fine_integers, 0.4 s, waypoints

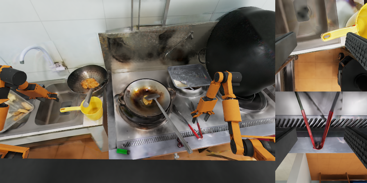R 419 -412 110, -23 -4 -97, 19 -98 0, 72. L 490 483 207, 27 -1 -96, 0 -100 1, 72. Base. Camera 59 0 859, 62 -3 -79, 0 -100 4
41946,-41214,11044,30839,3021,-3740,7201,48990,48263,20664,31038,92,4314,7222,0,0,0

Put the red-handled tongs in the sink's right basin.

40911,-40682,7018,30849,2915,-3681,7201,50839,41689,23508,30934,-1128,4345,5614,-5,-3,2
